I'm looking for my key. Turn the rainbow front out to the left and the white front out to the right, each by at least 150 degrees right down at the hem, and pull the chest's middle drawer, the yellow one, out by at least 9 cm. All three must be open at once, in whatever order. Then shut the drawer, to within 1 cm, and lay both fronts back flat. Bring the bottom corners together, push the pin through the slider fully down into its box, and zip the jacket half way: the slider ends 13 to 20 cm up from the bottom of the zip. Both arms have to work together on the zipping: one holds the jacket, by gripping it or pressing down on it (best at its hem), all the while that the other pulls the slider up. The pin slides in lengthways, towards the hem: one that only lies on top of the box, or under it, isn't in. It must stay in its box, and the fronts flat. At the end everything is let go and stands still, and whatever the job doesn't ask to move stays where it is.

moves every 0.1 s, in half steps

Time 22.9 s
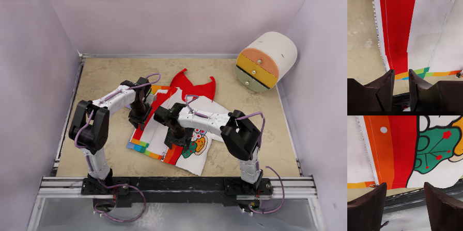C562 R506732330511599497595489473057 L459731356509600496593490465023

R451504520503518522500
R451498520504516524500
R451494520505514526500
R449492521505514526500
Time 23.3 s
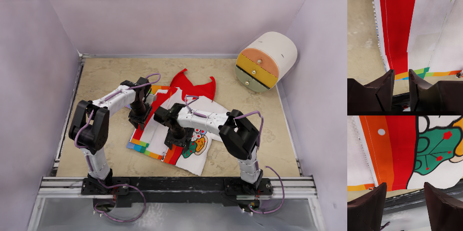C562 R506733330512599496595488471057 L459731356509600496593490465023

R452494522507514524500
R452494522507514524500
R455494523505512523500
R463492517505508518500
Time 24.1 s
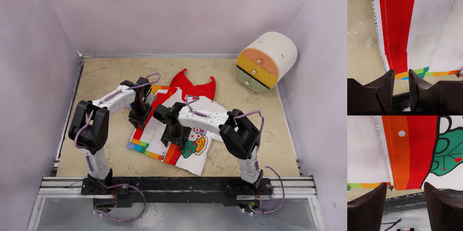C562 R500734333502600497594497465057 L459731356509599496593490465023

R498492501
R500492500
R502492499
R502494499
R502494499
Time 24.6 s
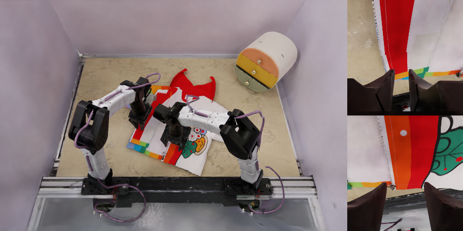C562 R500733333501600497594498465057 L459731356509599496593490465023

hold
hold
hold
hold
R503512501499498498466 L503508505500498500500
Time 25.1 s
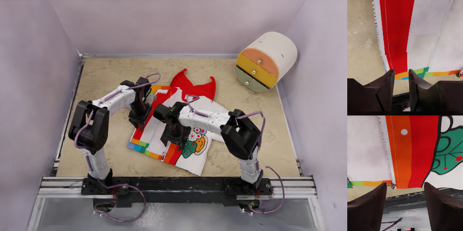C562 R500732333500600498594499465057 L459731356509599496593490465023

R506518501500498500466 L504516507
R507524503501498497475 L506520508498496501500
R508530502 L507526507497494502500
R506528506 L507530507497494502500
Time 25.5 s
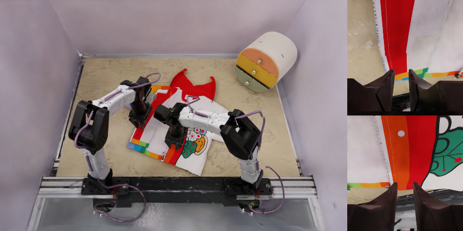C562 R500734332501600497594498465023 L460731357510599497594490466023

R506530506 L506534506497496502500
R506532506 L504538502495496503500
R506530506 L500536500495498503500
R504528507 L499536496495498503500
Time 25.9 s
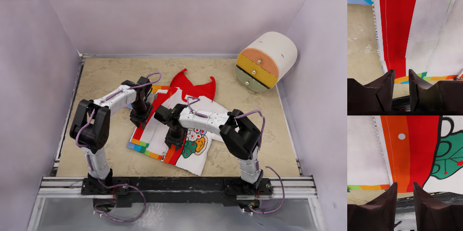C562 R500735333500600498594499465023 L461732358510599498594490467023

R506528506 L498534494495498503500
R508524504 L497532492493498504500
R508524504 L495532489491500504500
R509524503 L494532487491500504500
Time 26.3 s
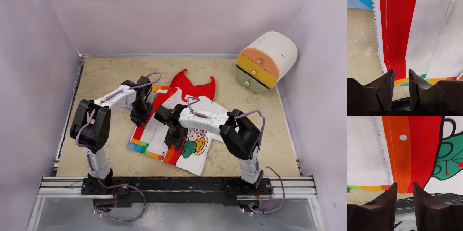C562 R500736333500600498594500465023 L461733359511599499594490467023

R509524503 L494532487491500504500
R509524503 L494530487491500504500
R507520503 L494528487491500504500
R504512502 L495520489495500503500
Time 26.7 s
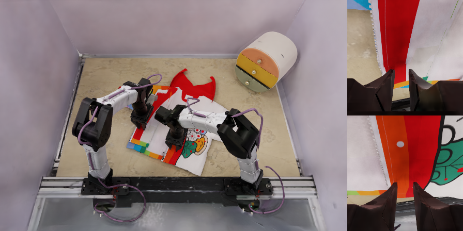C562 R501738333501600497594498465023 L461736358509599496594490468023

R501504502 L497508492
hold
L501496502
L499494503
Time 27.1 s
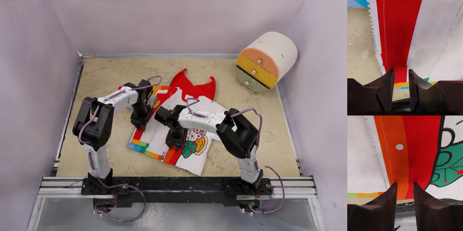C562 R501739333502600498594497465023 L461737357509599495594490468023

L499494503
L501494502
L501496502
L501496502
L499496503
L499496503
L499496503
L499494503
R500496500 L499492503
R500496500 L499494503
R500496500 L498494501
R498496501 L498494501
R498496501 L498496501
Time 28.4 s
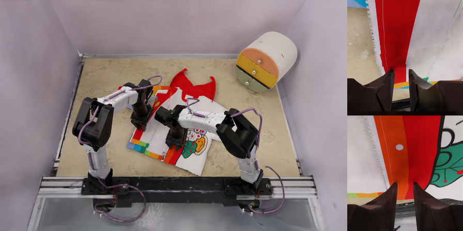C562 R501739333502600498594497465023 L461737357509599495594490468023

R498496501 L498496501
R498496501
R498496501
R498496501
R498496501
R498496501
R498496501
R498496501
R498496501
R498496501501500502477 L499500503500500500476
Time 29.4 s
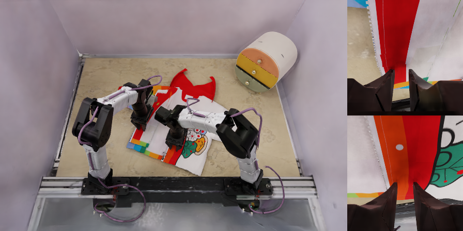C562 R501739333502600498594497465019 L461736357509599496594490468019

R498496501501500502477 L499500503500500500476
R498496501501500502486 L501500502500500500485
R500504500500500500493 L499500503500500500492
R500504500500500500493 L501500502500500500492
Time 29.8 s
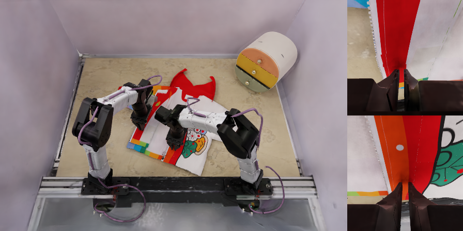C562 R501738333502600498594498465008 L461736357509600496594490468008

R500504500500500500493 L501500502500500500492
hold
hold
hold
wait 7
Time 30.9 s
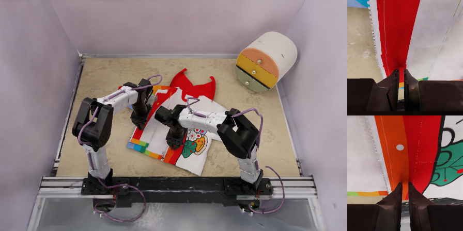C562 R501738333501600498594498465008 L461736358509600496594491468008

R503486498504500514493
R505470497510500529493
R513454494514500543493
R513440494516498549493
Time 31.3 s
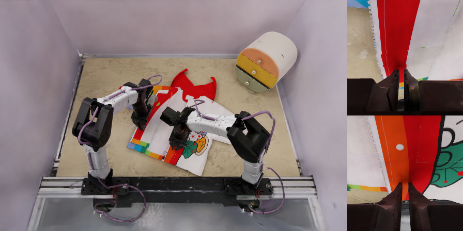C562 R503735333488599504593513465008 L462736357510599496594489468008

R517440493517498551493 L496502501
R520450494517498551493 L494502502
R523460492515498552493 L494502502
R525466491515498552493 L496502501
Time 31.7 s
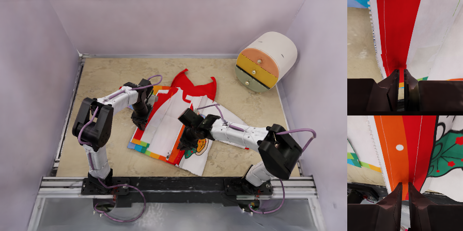C562 R507729331467594511588535467008 L462736357510599495594489468008

R528472488516498554493 L496502501
R529476490516498554493 L496502501
R531482489516498554493 L496502501
R531486489518496553493
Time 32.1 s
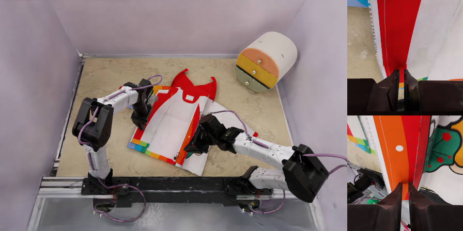C562 R515726328442579520573562471008 L461736357510599496594489468008

R528494488518496553493
R527496490519496554493
R522502493516494542493
R514498496513494530493 L503500498
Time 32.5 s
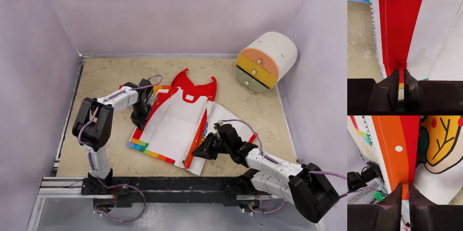C562 R523730325430566525561575473008 L460736358508600497594492467008

R503488501513492523493 L505500497
R495480503511492517493 L505500497
R498490501509494513493 L505500497
R498494501507494510493
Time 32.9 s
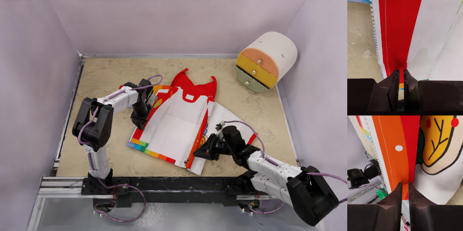C562 R524731325425561526556579475008 L460736358508600497594491467008

R500502500506494508493
R500502500507494507493
R499506498506494506493
R501506497506494506493
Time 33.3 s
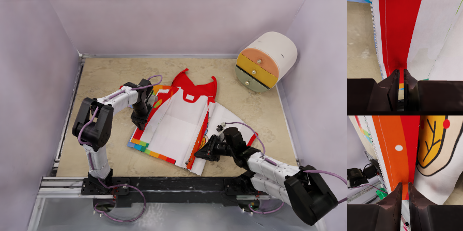C562 R525733325425560526555580475008 L461736358509600496594490468008

R498502501506494506493
R496498501506494506493
R494494502506494506493
R494492502506494506493
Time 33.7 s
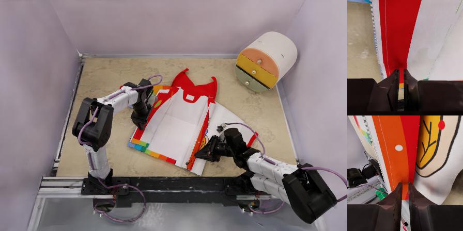C562 R526734325424560527555580476008 L461736357509599496594490468008

R494492502505494504493
R496492501505494504493
R496492501505494504493
R496492501503494505493
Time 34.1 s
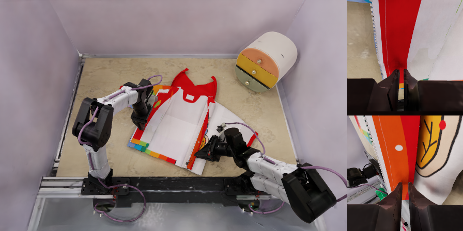C562 R526734325424559527554581477008 L461736358509600496594490468008

R494494499503496505493
R496496498
R495496496
R497498495
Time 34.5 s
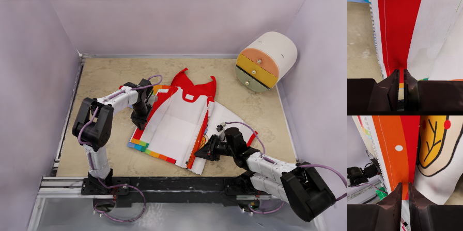C562 R525733325423558527553582478008 L461736358508600496594491468008

R498498494
hold
hold
hold
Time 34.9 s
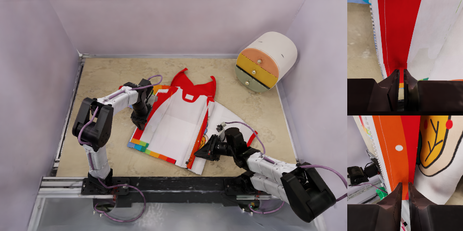C562 R525733325422557527553582479008 L461736358508600496594491468007

hold
hold
hold
R501504497499500498517
R502504499498500497517
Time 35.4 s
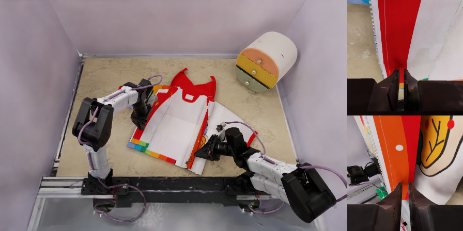C562 R525733325422556527553583480015 L461736358508600496594491468007

R502504499498500497516
R501504502
hold
R501500504
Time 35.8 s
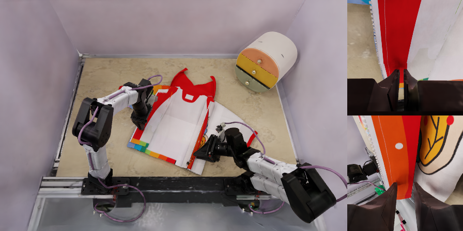C562 R525733324422557526553582480024 L461736358508600496594491468007

R502500506
R512494504
R523488502
R542476494498502489500
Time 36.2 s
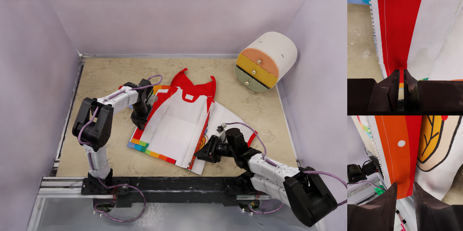C562 R527733324423558526554581479024 L461736358508600496594491468007

R557470484493500478500
R557452474484498465500
R556442465477496455500
R548438471471498445500
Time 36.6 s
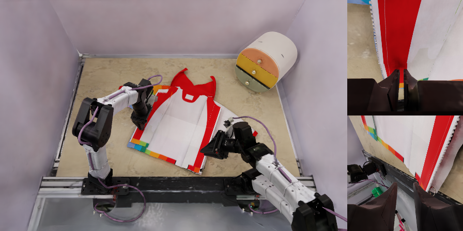C562 R533721325430565528562576479024 L461736358509600496594491468007

R544440483472504439500
R550462510481514438500
R559480535494520440500
R558502536498522453500
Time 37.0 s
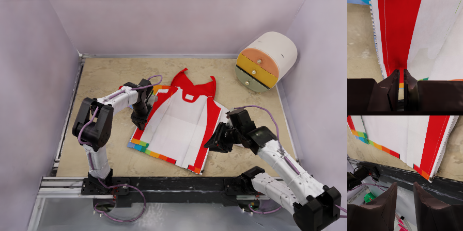C562 R536712327446581524576559473024 L461736358509600496594490468007

R560504551507522457500
R558500567515524461500
R550496565516522466500
R551490577521524467500
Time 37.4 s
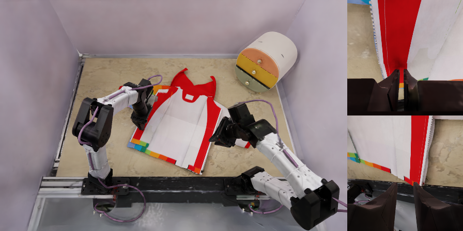C562 R542712334465588531583545468024 L461736358509600496594490468007

R553488585525524465500
R548488576522522468500
R550486587524524467500
R550484594527524465500
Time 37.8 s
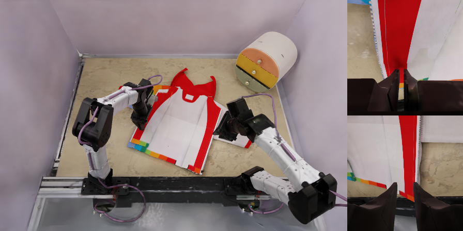C562 R548711342480590539586535464024 L461736358509600496594490468007

R546482587526522471500
R548478595531524467500
R552476600533526466500
R546476592531524470500
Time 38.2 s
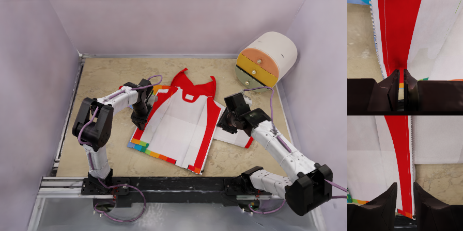C562 R552711352496588548588526460024 L461736358509600496594490468007

R549474600531524467500
R554472601535526465500
R548472591531524470500
R552470597533526466500
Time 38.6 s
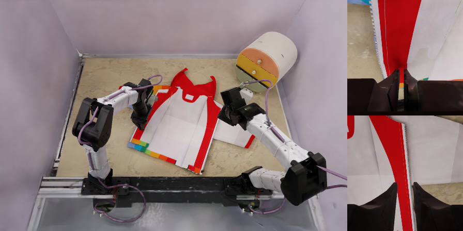C562 R556710360509583555588519456024 L461736358509600496594490468007

R556468602535528465500
R551468591532526469500
R554466596533528466500
R558464598535528465500
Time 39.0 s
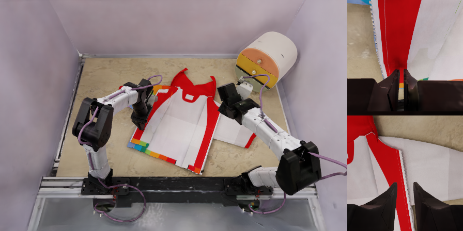C562 R560710370524576561586512451024 L461736358509600496594490468007

R552462590532526469500
R556464592533528466500
R560460595536528464500
R553460587534526468500
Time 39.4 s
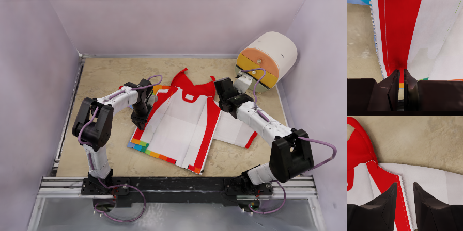C562 R565709382540564566583505444024 L461736358509600496594490468007

R557462590534528468500
R561458592535530465500
R557458587534528468500
R563464588532526469500
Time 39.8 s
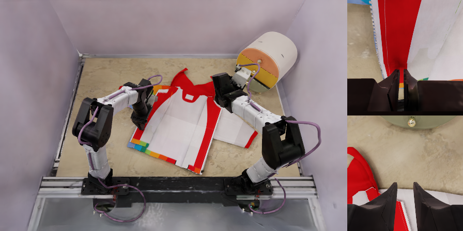C562 R570708393553551568579499438024 L461736358509600496594490468007

R569468586530524473500
R571466590531524475500
R560466573527522480500
R554470560522516486500
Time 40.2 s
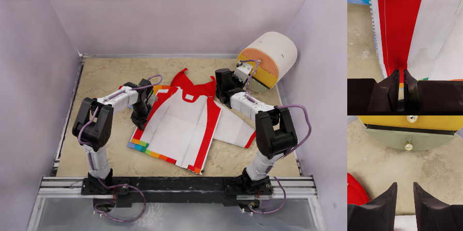C562 R577709402561541567575497434024 L461736358509600496594490468007

R547472550518514491500
R548476547516512495500
R546484541513510494500
R538488535511508495500
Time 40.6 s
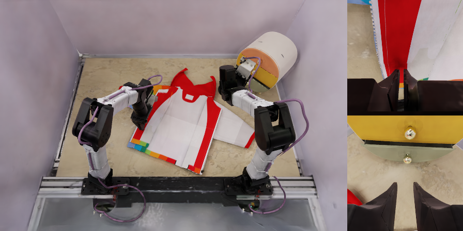C562 R583709408565537567573497431024 L461736358509600496594490468007

R531488532509506496500
R525488531509506499500
R524488530510504501500
R524490530510504501500
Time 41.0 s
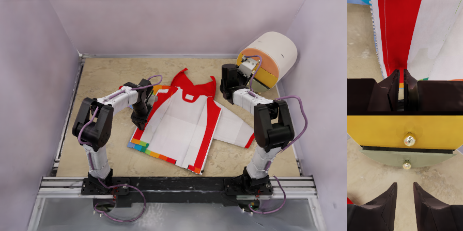C562 R585709410565536567572496431024 L461736358509600496594490468007

R525492527509504499500
R520492523509504499500
R516488521507504500500
R512484518510504501500
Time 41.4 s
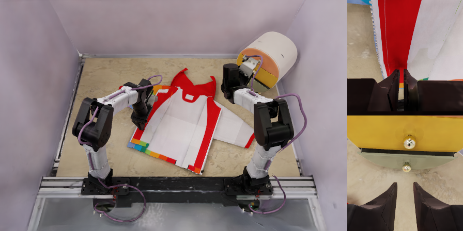C562 R586710412565535567573496431024 L461736358509600496594490468007

R513484516510506501500
R513486513507506500500
R513488513507506500500
R512488511507506500500
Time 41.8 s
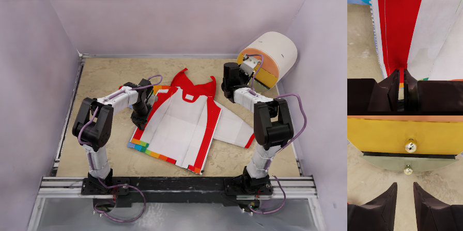C562 R587709413565535567572497431024 L461736358509600496594490468007

R509492506504504499500
R506496501
R504496499
R503498498
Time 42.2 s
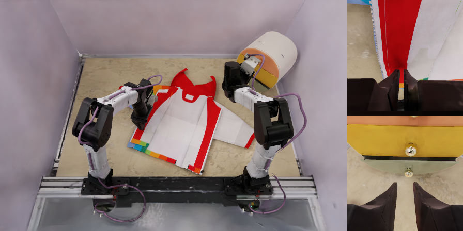C562 R587708414566534567572499430024 L461736358509600496594490468007

hold
hold
hold
hold
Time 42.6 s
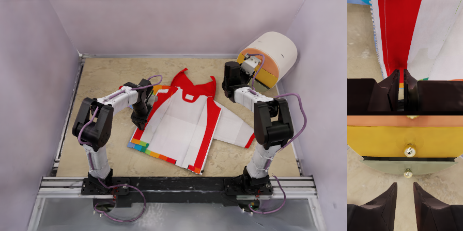C562 R588708414566533567571499430024 L461736358509600496594490468007

hold
R517500511500502500522
R533500521500502500522
R545500532500504500517
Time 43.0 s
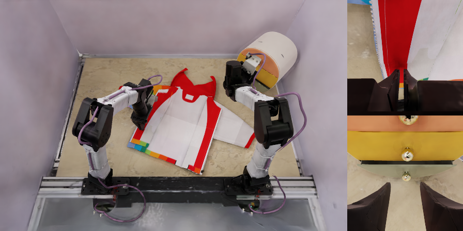C562 R590708414568533566570499429044 L461736358509600496594490468007

R545502535
R525502531
R512504528499492503500
R504502528499490503500
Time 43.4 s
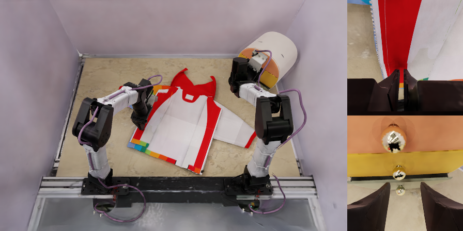C562 R598708418571532563567498425046 L461736358509600496594490468007

R504502528501490504500
R505502526501492504500
R504502524501492504500
R499502520499492503500
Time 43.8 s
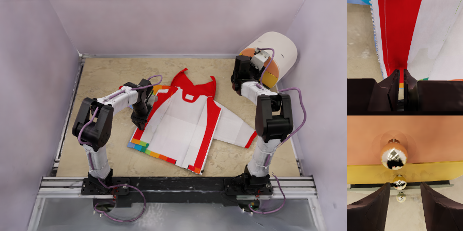C562 R600708421571532563567498426046 L461736358509600496594490468007

R497504521499492503500
R499504520499492503500
R497504517499492503500
R494504513499492503500
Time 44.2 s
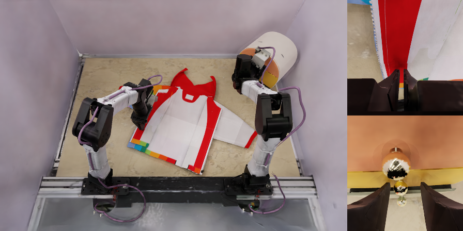C562 R602708422571532563567498426046 L461736358509600496594490468007

R491502511499492503500
R491502511501492504500
R491502511502492503500
R491502511502492503500
